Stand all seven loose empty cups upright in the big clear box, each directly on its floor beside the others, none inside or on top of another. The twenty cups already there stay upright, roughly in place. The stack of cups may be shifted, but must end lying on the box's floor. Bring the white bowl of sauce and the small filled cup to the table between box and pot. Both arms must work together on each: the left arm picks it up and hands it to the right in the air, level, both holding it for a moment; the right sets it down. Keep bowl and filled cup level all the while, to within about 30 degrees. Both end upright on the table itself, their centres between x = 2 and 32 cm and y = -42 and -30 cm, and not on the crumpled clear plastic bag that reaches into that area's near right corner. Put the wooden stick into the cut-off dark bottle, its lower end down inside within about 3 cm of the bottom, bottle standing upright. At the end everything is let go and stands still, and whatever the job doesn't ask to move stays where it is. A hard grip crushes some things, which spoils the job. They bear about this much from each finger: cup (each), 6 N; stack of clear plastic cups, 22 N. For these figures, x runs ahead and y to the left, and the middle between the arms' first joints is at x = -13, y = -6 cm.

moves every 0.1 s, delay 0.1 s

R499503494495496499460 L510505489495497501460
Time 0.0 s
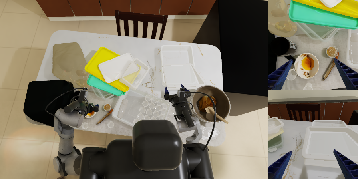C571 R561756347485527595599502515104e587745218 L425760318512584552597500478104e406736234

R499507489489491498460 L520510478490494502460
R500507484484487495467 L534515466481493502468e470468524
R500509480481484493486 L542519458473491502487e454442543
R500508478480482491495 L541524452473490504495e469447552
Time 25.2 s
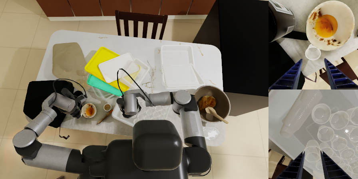C571 R494783301500600500585500552040e555701301 L398785304500600501572500431056e386680252

R500522498 L499521500499500500495
R500519498 L499516500500500500495
R500510499500499500510 L499508500500500500495
R500503499500499500509 L499502499499500500495
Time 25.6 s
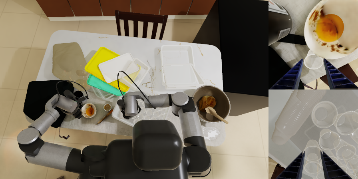C571 R494790301500600500585500553043e554704300 L397791304500600500572500431051e386684253

R499501499500500500506 L500500500500500500495
L500500501500500500495
L500500500500500500495
L500500500500500500495
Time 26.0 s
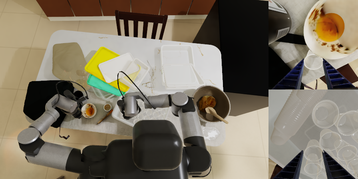C571 R494790301500600500585500553048e554705300 L397791304500600500572500431044e386685253

L500500500500500500495
L500500500500500500495
L500500500500500500495
R500484500 L500486500
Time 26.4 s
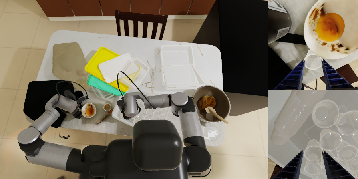C571 R494790301500600500585500553048e554703301 L397791304500600500572500431041e386683253

R500469500 L500472500500500500509
R515457500501495500508 L502454503
R531453497500491500508 L505443501
R549471494500487500500 L525455501
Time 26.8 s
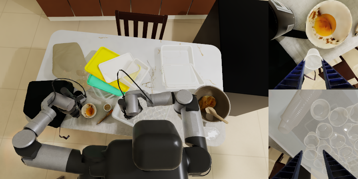C571 R500775299500600499582500558055e562698302 L398774304500600499573499431041e386677251

R560491492501483500500 L546473498501502500500
R567501488500482500500 L560490494500504499500
R566501487500482500500 L562499495501504500500
R564502487500482500500 L564503494500504500500
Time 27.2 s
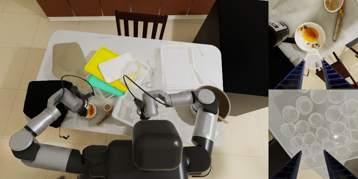C571 R527773297500600501564500577056e585693299 L419768302500600500572500431041e387677255

R561503487499483500500 L564502494500503499500e511538531
R552507489499486500500 L563503494500503499500e517541534
R543511492500489500500e537500471 L563503494
R531513493500492499500e525504478 L563503494501503500500
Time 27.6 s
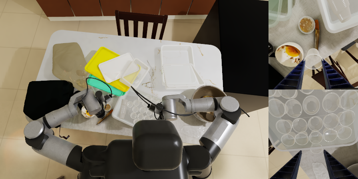C571 R548776294500600501545500589056e605689289 L446770300500600499571499429042e395691269

R522512494500494500500 L563503494501503500500
R510506496499497500500 L558503494500503500500
R504502498 L554504495
L544509496500502500500e538505527
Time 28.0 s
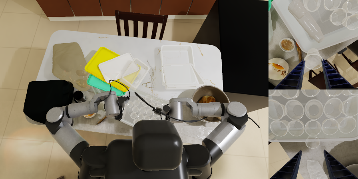C571 R554779292500600500541500591056e611690284 L471771298500600500569500427042e409702284

L536512497e532500521
L523513499
L517514499
L507509500
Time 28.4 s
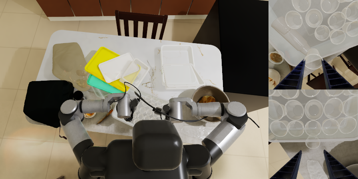C571 R554779292500600500541500591056e611690284 L482777297500600500568500426042e420704291

L502503500e502495503
Le500493502
L499499501
L499500500
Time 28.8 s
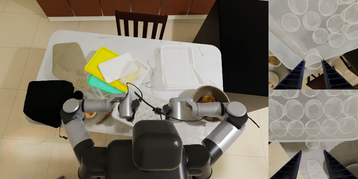C571 R554779292500600500541500591056e611691284 L483777297500600500568500426042e421704292

hold
R500509499 L500510500
R500517499 L501519500500498500500
R501524497 L501523498
R501525498 L501523499
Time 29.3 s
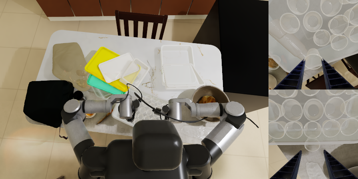C571 R554785293500600501541499591056e610693284 L483783298500600501569500427042e421707291

R501522497500500500495 L500521498
R500517498500500500495 L500518498
R500509497499500500495 L501509499500500500514e502500501
R500503498499500501495 L500503499500500500508e502496503
